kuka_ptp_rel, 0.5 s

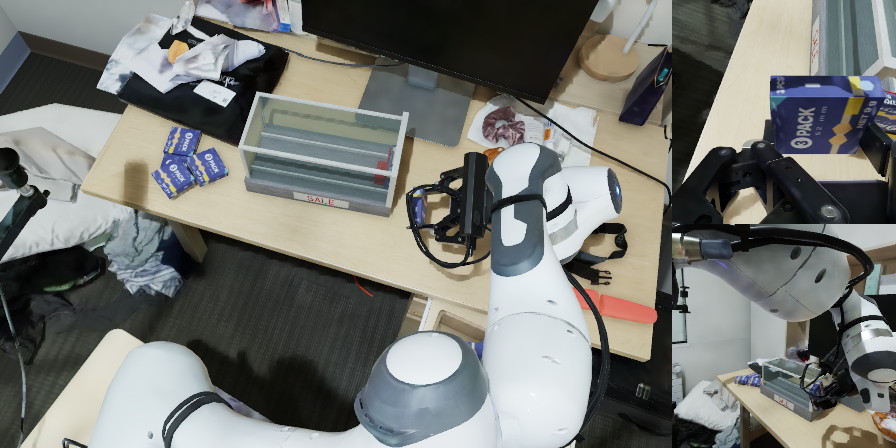R joints -77 67 59 -92 -14 109 47, 564 -171 156, -4 73 -68, 92 28 26, 64. Camera 49 -212 1122, 39 17 -90, 40 -92 0

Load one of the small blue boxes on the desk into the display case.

PTP_REL {A1 14.51, A2 12.25, A3 -2.26, A4 28.58, A5 4.62, A6 -11.42, A7 7.94}
GRIP(63.2)
